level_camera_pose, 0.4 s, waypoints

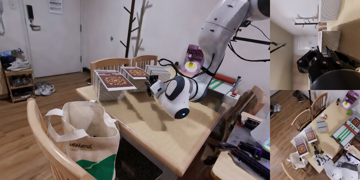R 124 306 813, -36 -1 93, -2 100 1, 31. Camera 439, 7 42 90, 99 -15 0
R531577453464499593498600501031

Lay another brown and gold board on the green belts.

R530577454463500593501600500030
